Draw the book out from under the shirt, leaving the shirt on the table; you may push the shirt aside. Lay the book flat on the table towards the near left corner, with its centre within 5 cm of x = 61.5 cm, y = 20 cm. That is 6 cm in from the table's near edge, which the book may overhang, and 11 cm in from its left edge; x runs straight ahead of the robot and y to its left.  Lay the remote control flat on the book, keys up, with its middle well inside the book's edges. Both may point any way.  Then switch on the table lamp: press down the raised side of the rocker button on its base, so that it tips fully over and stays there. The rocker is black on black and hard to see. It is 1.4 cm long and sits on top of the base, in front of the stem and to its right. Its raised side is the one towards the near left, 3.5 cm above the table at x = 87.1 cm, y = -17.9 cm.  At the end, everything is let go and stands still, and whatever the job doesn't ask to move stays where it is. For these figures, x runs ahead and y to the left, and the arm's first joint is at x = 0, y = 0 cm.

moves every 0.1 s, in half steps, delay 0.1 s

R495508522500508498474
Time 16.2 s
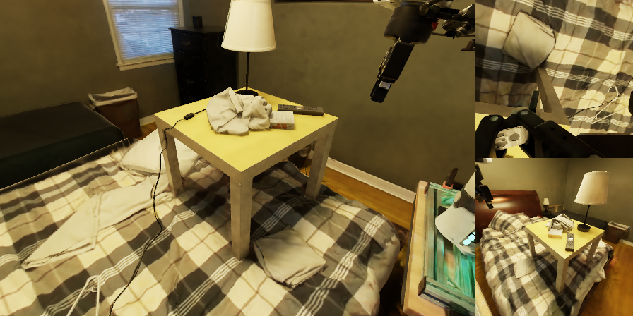C534 R574542370479597487456478413088e705484350

R490518542500518496474
R485528569500528494475
R478536591500534492486
R477536595502534492500
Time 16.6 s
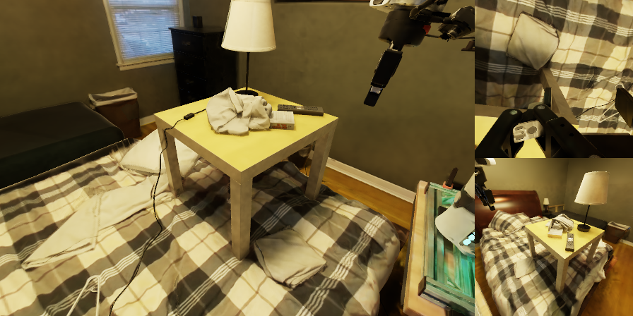C534 R574544374480597487449479417064e703483349

R475536597502536492500
R475534597502538492500
R475530593502536492500
R473528595502536492500
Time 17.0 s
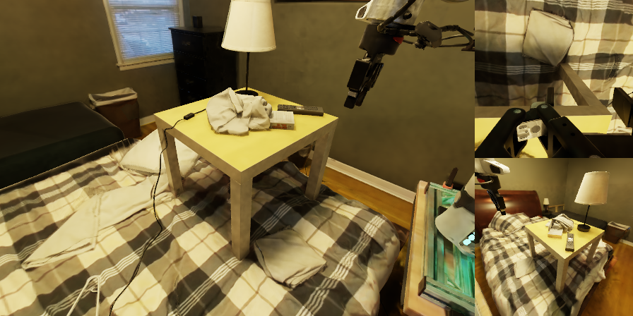C534 R571551387482598491435481427062e695480350

R471526597502538492500
R469524595502536492500
R469526597502536492500
R467528599500538490500
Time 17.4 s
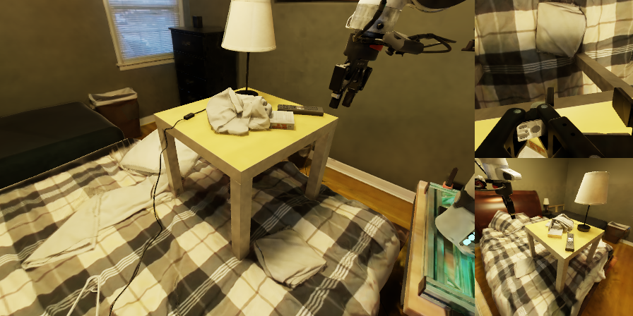C534 R569556399484598493422483440062e687477352

R467526597500536490500
R467528599502536490500
R465528598502536490500
R467528595502536492500
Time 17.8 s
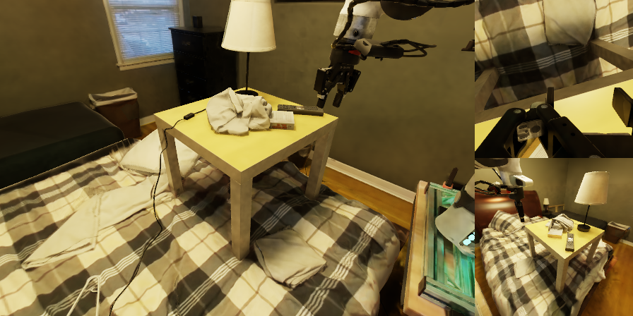C534 R566561412487599495412487454062e678475357

R465528594502536492500
R465530596502538492500
R467528595502536490500
R467530597502536490500
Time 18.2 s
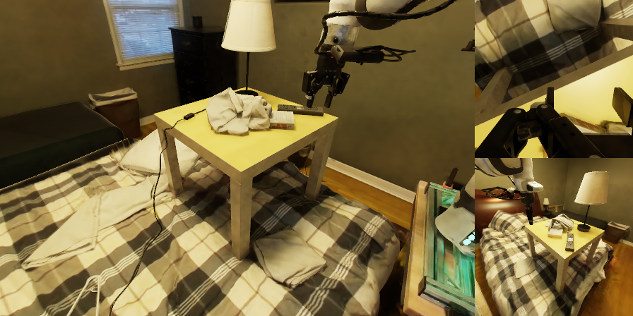C534 R564566425491600497405490471062e669474364

R465530598502536490500
R465528596502536492500
R463532596502538492500
R461534598500538492500
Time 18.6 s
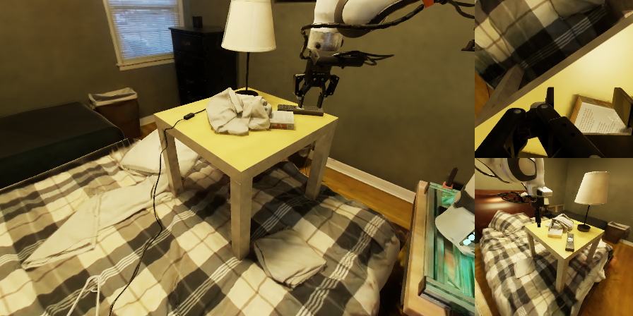C534 R561571437495600499401495488062e660475373

R464530590500536492500
R458540584500530492500
R454550578502524494500
R455550568502520494500
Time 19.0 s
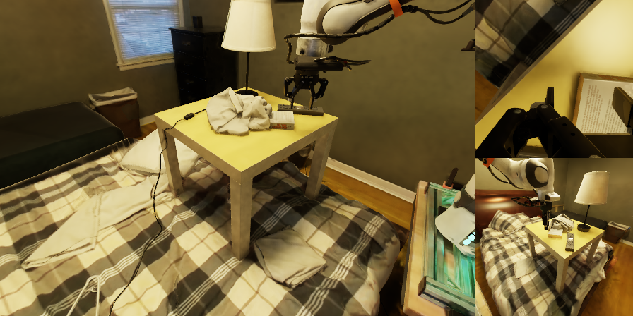C534 R557577448498600499400498505062e652477382

R443556555502512496500
R436560547502508498500
R440548537
R428534533
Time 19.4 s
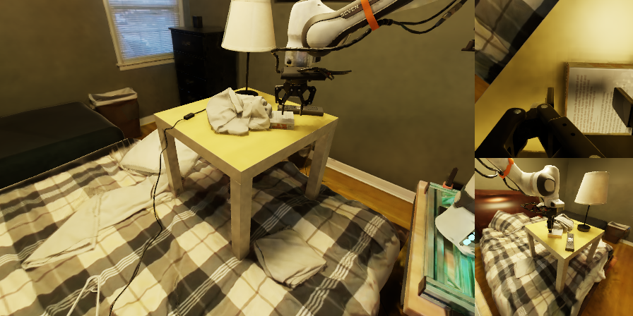C534 R551587454500600498401500511062e644482390

R416520532
R402506533
R396500535
R396498535
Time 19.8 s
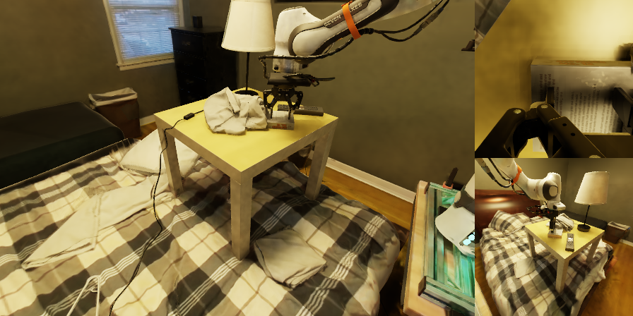C534 R540591457498600499401499511062e637487396

R396496537
R396498539
R396498541
R440486531
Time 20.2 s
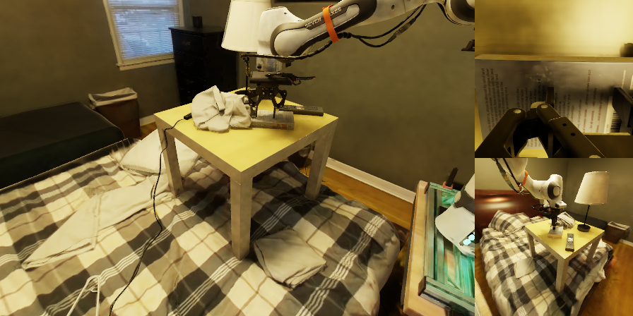C534 R526590460498600499401498511062e628494401

R483476519
R531464530502502496500
R560454541502502496500
R576450548
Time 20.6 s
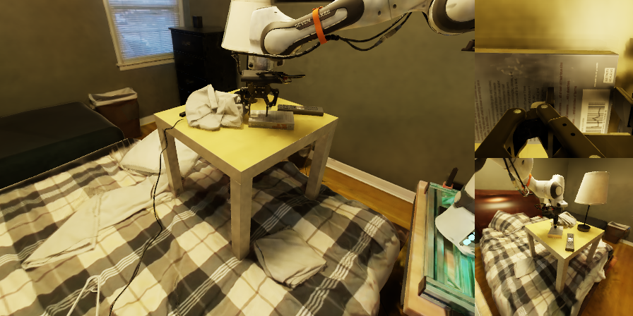C534 R522589463498600499401499511062e624499404

R577454558
R571464556
R560474549
R544480534
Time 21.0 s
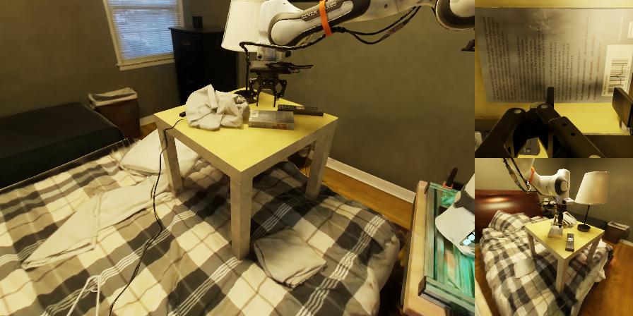C534 R531584473499600500401499513062e628497405

R535482526
R527482519
R523480517
R519478515
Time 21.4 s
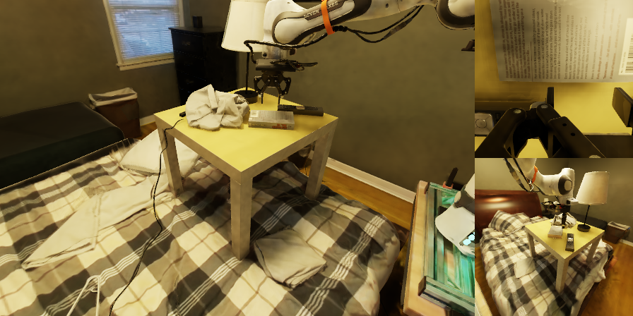C534 R535584478500600501401500513062e629496406

R517478515
R515480511
R513482511
R513484513
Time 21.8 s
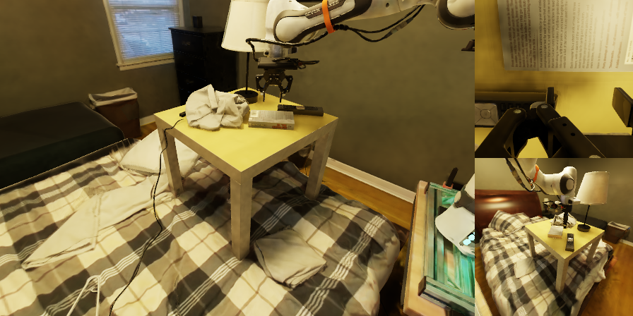C534 R537583481500600501401500512062e630496407

R511484511
R510486506
R506486502
R504488500
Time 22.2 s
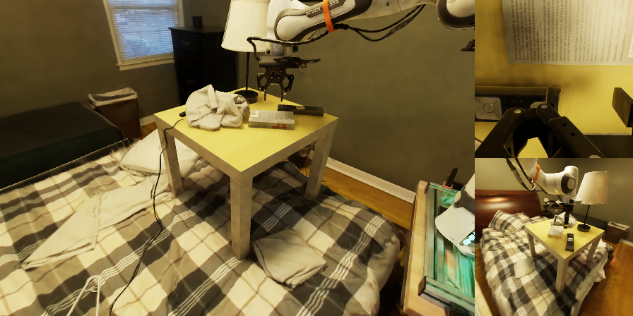C534 R538583483500600501401500512062e630496407

R504488500
R504488500
R504490500
R502492500
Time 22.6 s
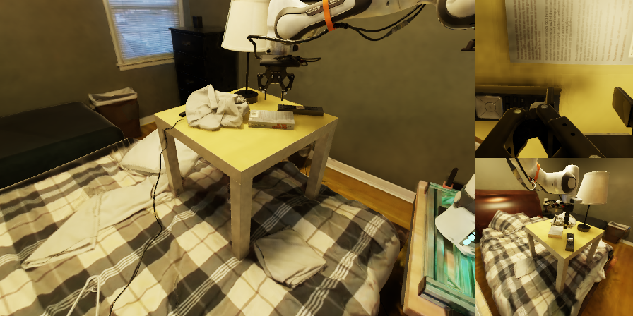C534 R538582483500600500401500512062e630496407

hold
hold
hold
hold
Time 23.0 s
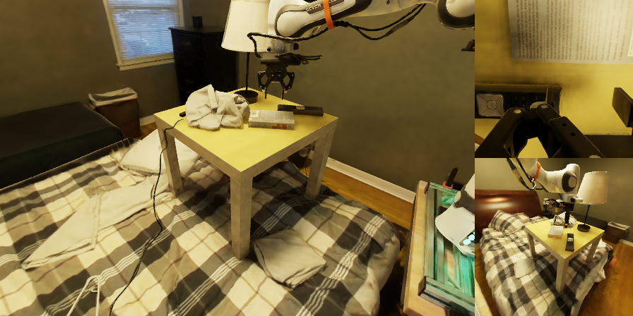C534 R538581483500600499401500511062e630497408

hold
R482518501502502500500
R464532504
R452546506502504500500
R443554509502506500500
R451556512502506500500
R461554516504506500500
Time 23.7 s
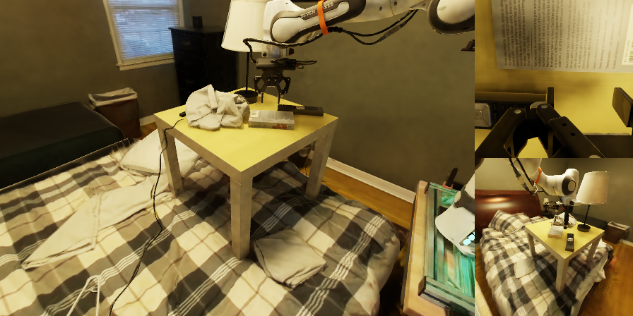C534 R534586482500600498401500511062e627500409

R475550517506506500500
R481548515506506500500
R496538502506506500500
R505530488506506502500
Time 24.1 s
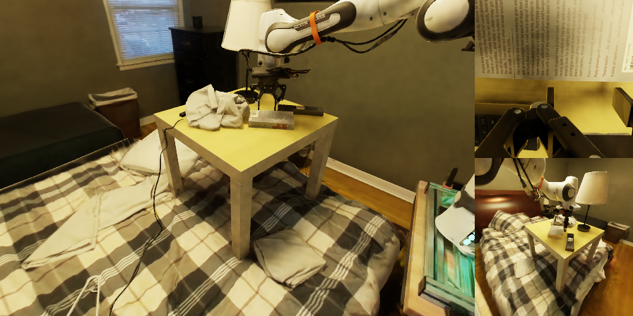C534 R532593482501600497401501511062e624504411

R506518460508512502500
R505510432506520500500
R504500408506524500500
R503494392506528500500
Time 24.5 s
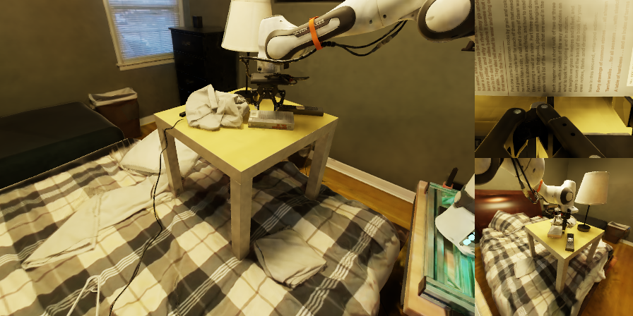C534 R531597478500600497401501515062e624503410

R506492410506522500500
R508494410506524500500
R506496410506526502500
R508498426504522502500
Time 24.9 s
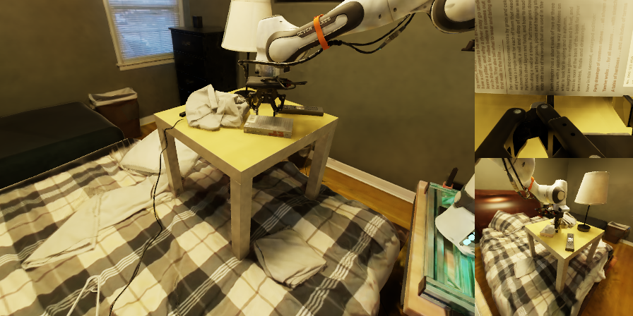C534 R529596465501600498403502524062e625498404

R502498418504524502500
R498498412504526502500
R498498426504522502500
R492498418504524502500
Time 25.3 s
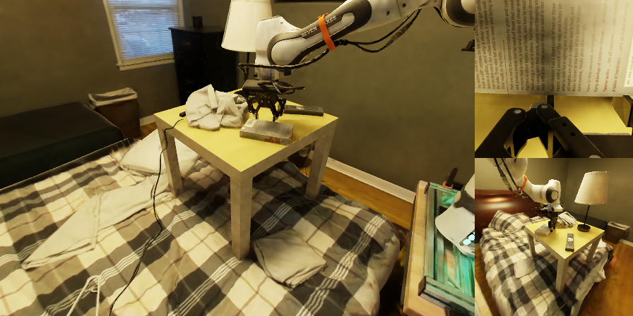C534 R528596454501600498406502534062e626494399

R490498415504524502500
R492498427504522504500
R489498429504522504500
R491498437504520504500
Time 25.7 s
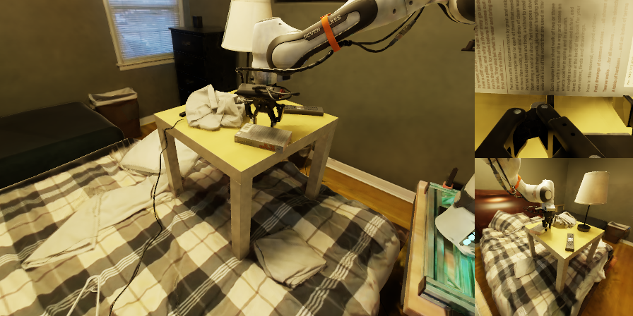C534 R525596444502600498409502542062e626492395

R491498443504520504500
R494498452504516504500
R494498458504514504500
R496498464504512504500
